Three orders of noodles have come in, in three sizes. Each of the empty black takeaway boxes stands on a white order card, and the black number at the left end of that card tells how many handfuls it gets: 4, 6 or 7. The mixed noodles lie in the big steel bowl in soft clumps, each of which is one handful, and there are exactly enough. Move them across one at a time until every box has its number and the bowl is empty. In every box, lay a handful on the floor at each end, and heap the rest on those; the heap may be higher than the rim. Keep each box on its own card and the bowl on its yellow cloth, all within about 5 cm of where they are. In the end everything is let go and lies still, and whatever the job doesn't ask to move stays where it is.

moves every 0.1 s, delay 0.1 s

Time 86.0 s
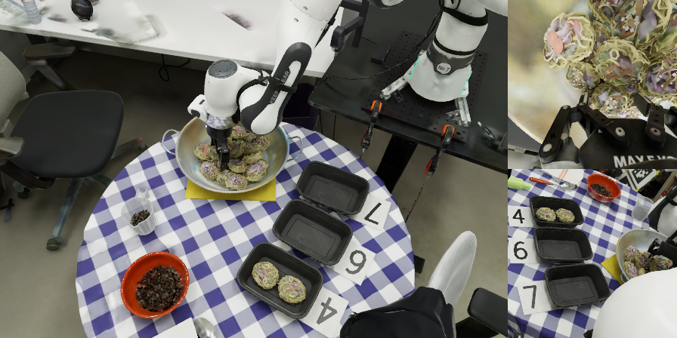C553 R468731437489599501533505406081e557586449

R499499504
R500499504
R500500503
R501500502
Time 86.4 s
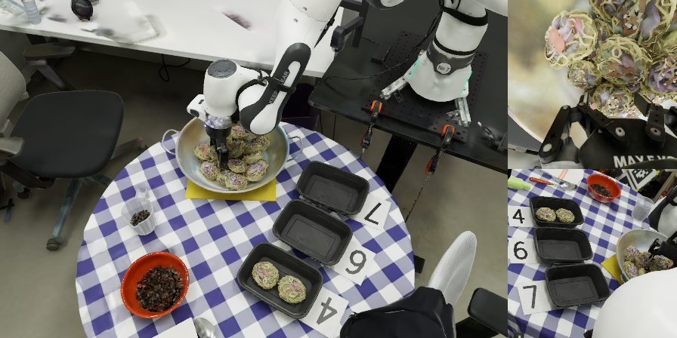C553 R467731437489599502532505405081e557587449

R501500501501500499460
R501500500500499500460
R501500499500499500460
R502502499500499500460
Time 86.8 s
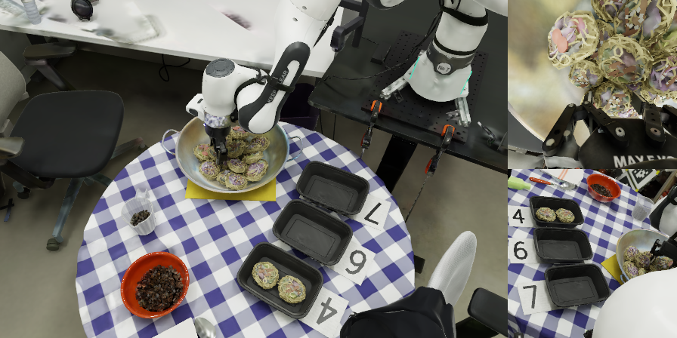C553 R467730438489599502532506405061e557587449

R503503497500499500460
R504503496500499500460
R504503496500499500460
R504503496500499500460
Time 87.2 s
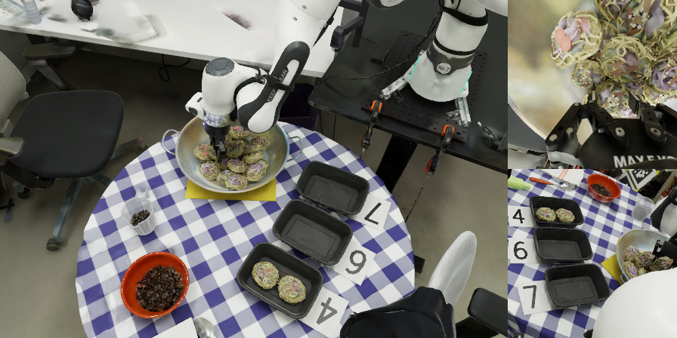C553 R467730439489599502532506405057e557586449

R504503496500499500460
R504503496
R504503496
R504503496
R504503496
R504499496
R505494496
R506479496500501499490
R508464495499502499490
R509450496499510499490
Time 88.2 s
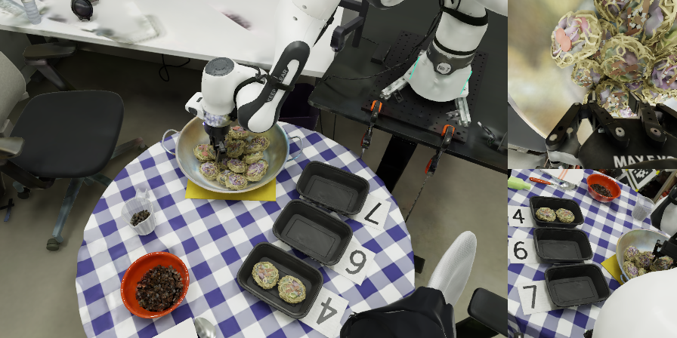C553 R466728438489599502531506405057e558584448

R511440498498517498490
R514436499498522497490
R515436499497524496490
R516438499497525496490
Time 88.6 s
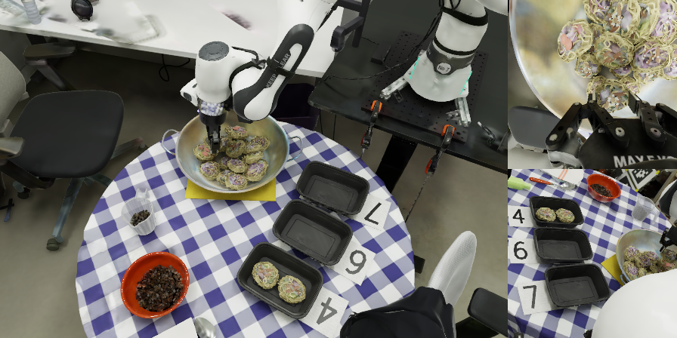C553 R465713438491600504514505401056e561576447

R516440499496526496490
R516457499497519497490
R516474498497511498490
R516488498497505499490
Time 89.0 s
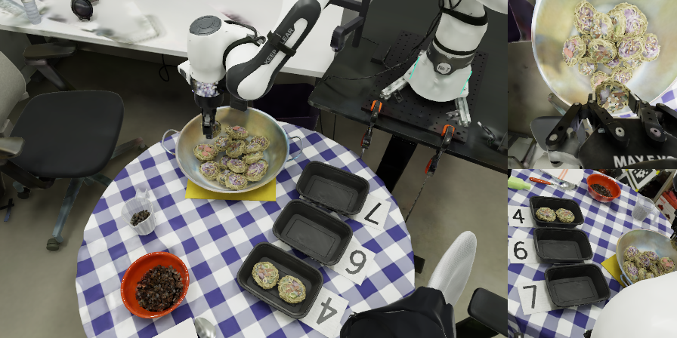C553 R465700438494600504495504400056e565568446

R515496499498503499490
R513497499498502499490
R510496498
R508494497
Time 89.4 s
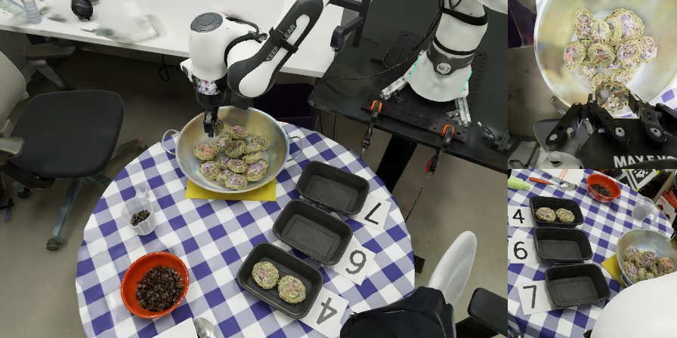C553 R467700438495600504492504400056e566566446

R505494498
R503495499
R500498500
hold
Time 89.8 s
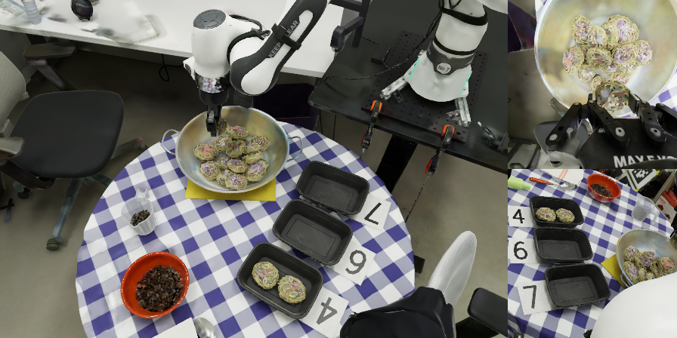C553 R469698437496600503490502400056e568564446

R497502501
R497503500
R497503500
R497502500
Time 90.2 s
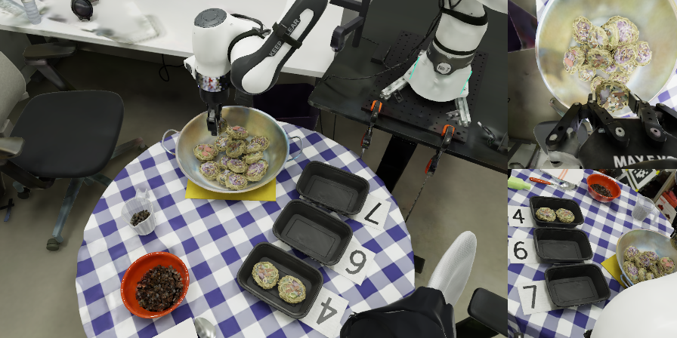C553 R470698437495600503491502400056e568564446

R497502500
R498502500
R498502500
R498503500
R498503500
R498502500
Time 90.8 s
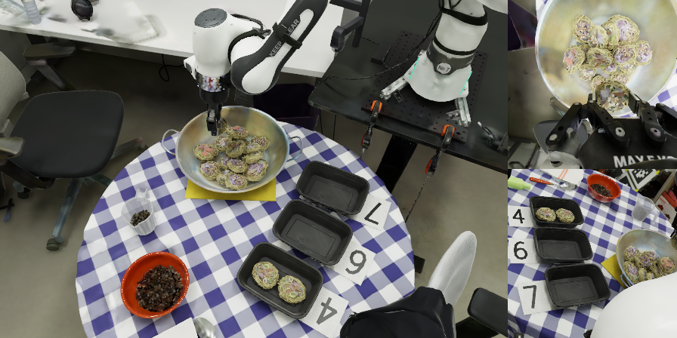C553 R469698437495600503491502400056e568564446

R498501500
R498500499
R498500499
R498500499
R505500486499502499490
R512501472499503498490
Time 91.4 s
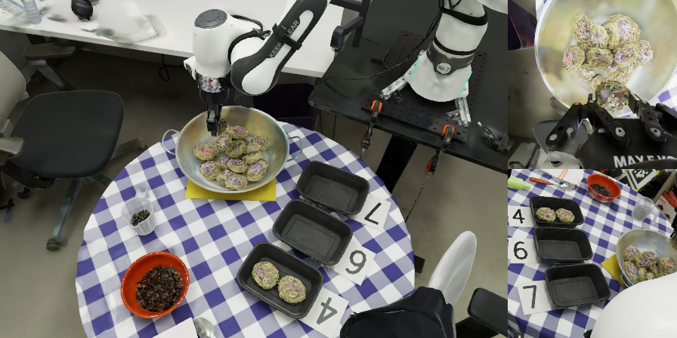C553 R469698437495600503491502400056e568564446

R515502468499504498490
R520502460499505497490
R523502458499507496490
R526502457499507496490
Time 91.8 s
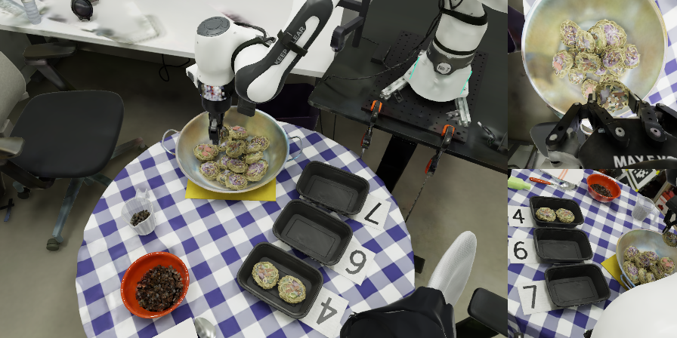C553 R472699426495600501489500401056e569564442

R523501467500506496490
R525500468500507495490
R527500467500507494490
R529500463499508494490
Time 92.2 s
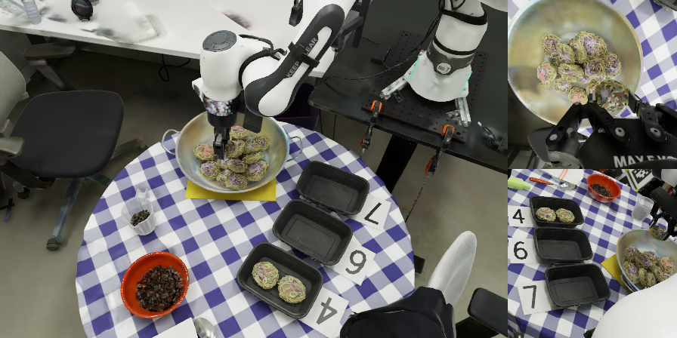C553 R476699416496600500485500401056e571565438

R525499469500507494490
R525499467500507494490
R525499465500507494490
R526499460499507494490
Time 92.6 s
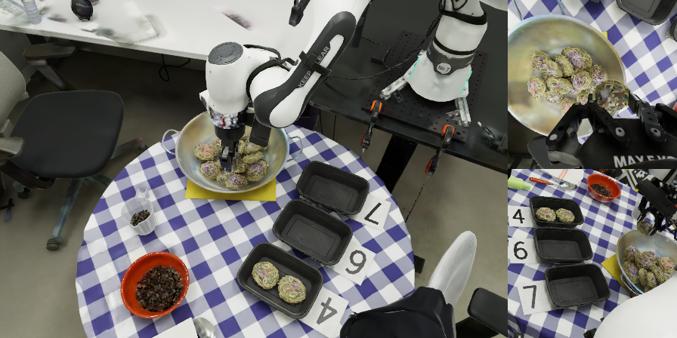C553 R482700406499600499480499402056e574565435

R522500467500506495490
R523500466500506495490
R523501465500507495490
R525501460500508494490
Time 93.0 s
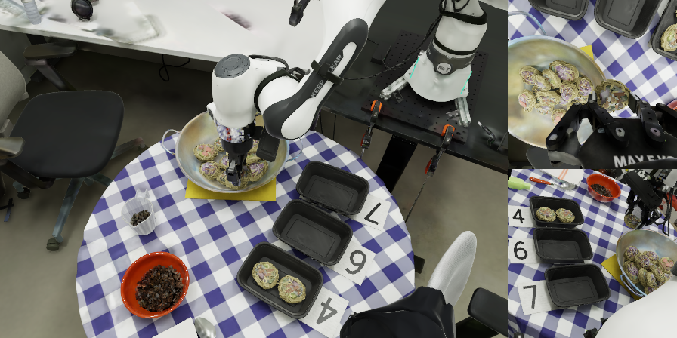C553 R488700394502600497475498403056e576565431

R521501468500507494490
R522501466501507494490
R523501465501507494490
R524501460500507494490
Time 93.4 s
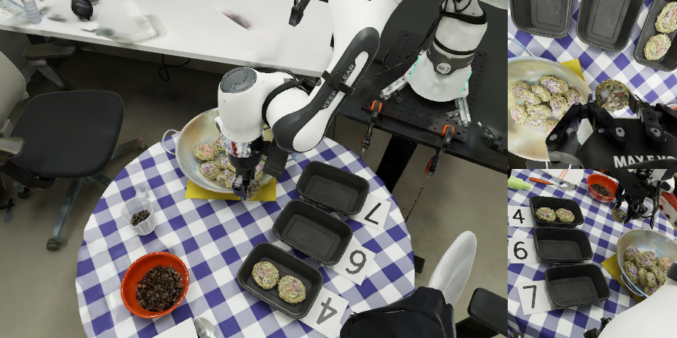C553 R494700383504600496470498405056e578566427

R521501468500506495490
R521501467500506495490
R522501466501507495490
R525500461501508494490
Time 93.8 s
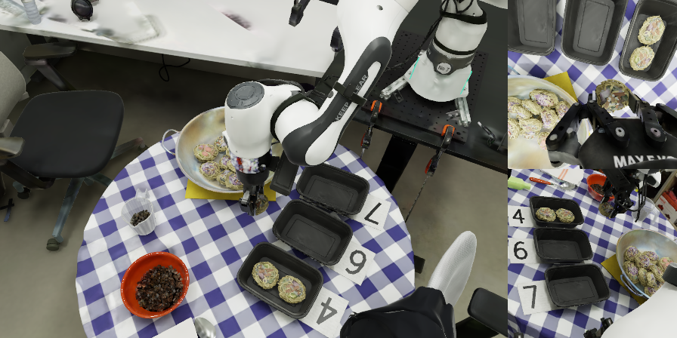C553 R498701374506600494467497406056e579568424

R521500467501506495490
R522501465501506495490
R522501464501507494490
R524501461501508494490
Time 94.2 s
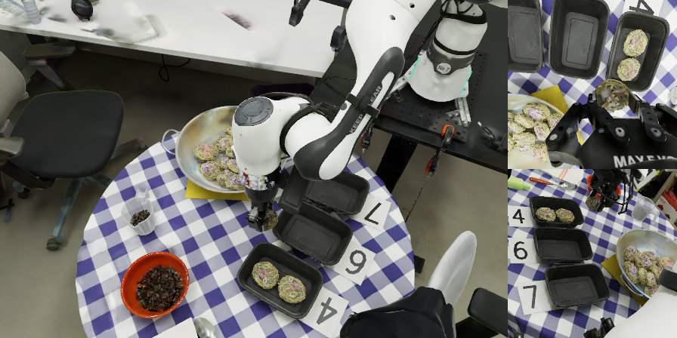C553 R504701361508599493462497408056e581570421

R520501468501506495490
R520503467501506495490
R521506465501507494490
R523507461501507494490
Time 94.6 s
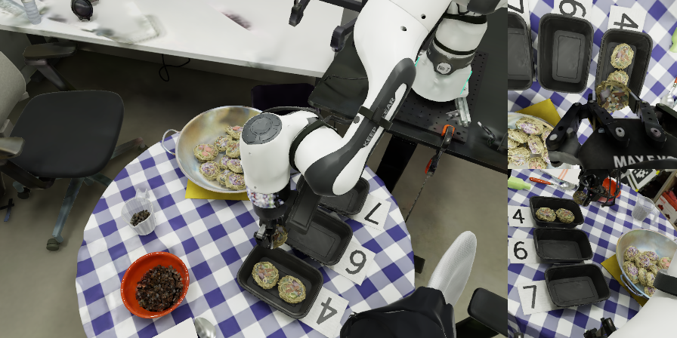C553 R510702351511599491457497410056e583574417

R519506468501506495490
R519513469501506495490
R519519469501507495490
R520525467501508494490
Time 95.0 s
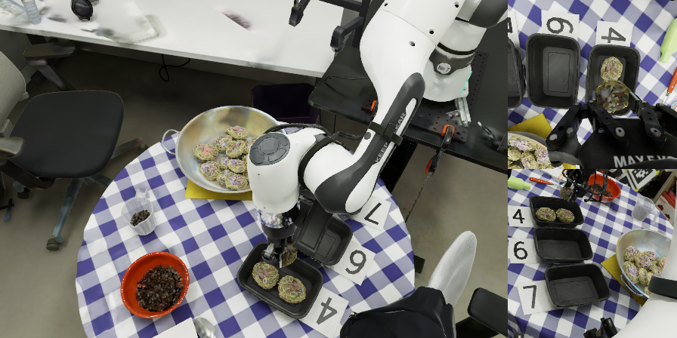C553 R515705341513599489453497412056e584579414

R516521474501506495490
R513528479501505495490
R509532485501505496490
R507534488502505496490
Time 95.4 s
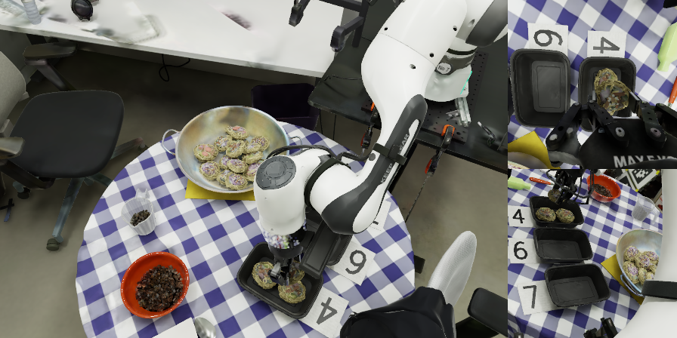C553 R518713334515598488450497414056e583587411

R505527491502504496490
R504524493501503497490
R503520495501503497490
R502517497501503497490
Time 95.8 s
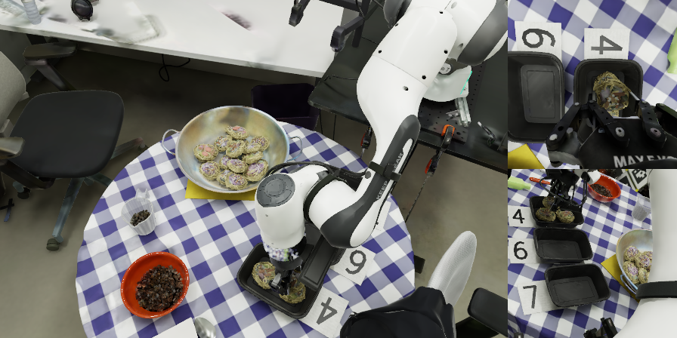C553 R519722333515598489449498414056e583595410

R502513497501503497490
R501511498500503497490
R501509499500502497490
R501508499500502497490
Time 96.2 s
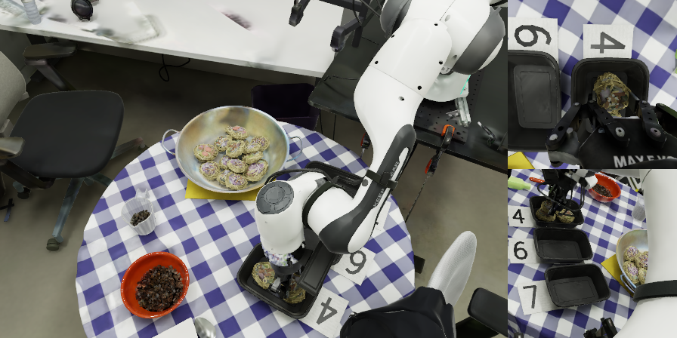C553 R519727333516598489448499415056e582599409

R502506499500502498490
R502503498500502498490
R502501498500502498490
R502501497
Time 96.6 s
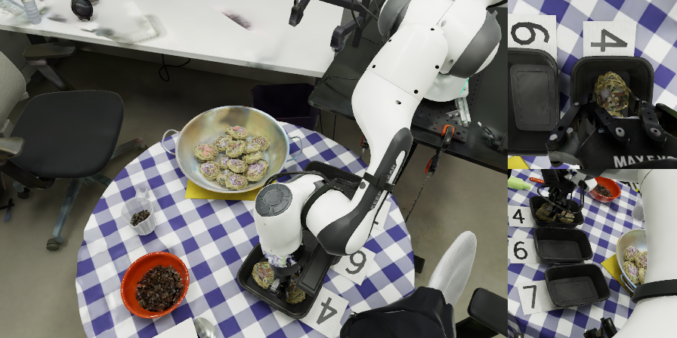C553 R519728333516598489448499415056e582601410

R502503498500502498490
R502504498500502498490
R502505498500502498490
R502503498500502498490
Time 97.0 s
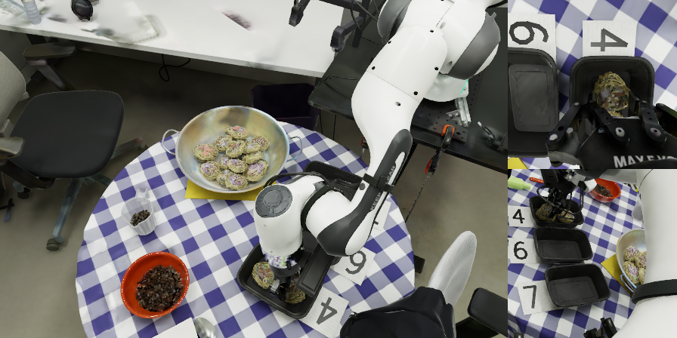C553 R519729333516598489448499415056e582602410

R503503498500502498490
R503502499500502498525
R503502499500502498525
R503502499500502498525
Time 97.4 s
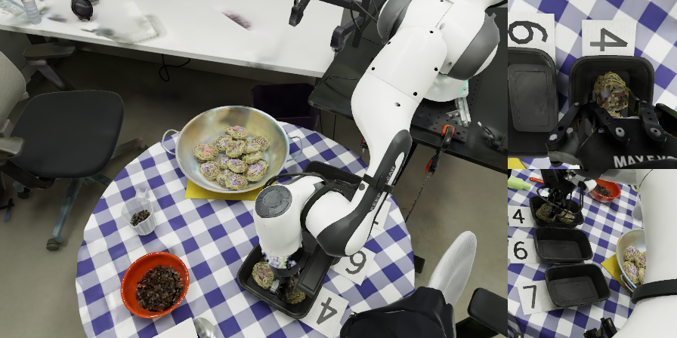C553 R519729332516598489448499415062e582602410

R503502499500502498519
R502501499500502498510
hold
hold
